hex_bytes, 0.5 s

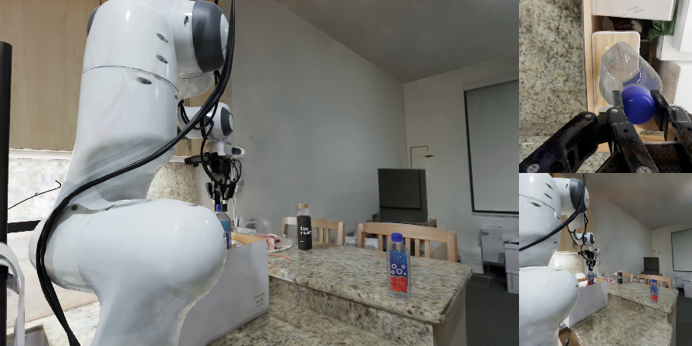R -133 83 902, -1 100 -2, -73 1 68, 31. Camera 465, 0 -3 100, 100 4 0

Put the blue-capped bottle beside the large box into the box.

7FE7FE90D800800800FFD
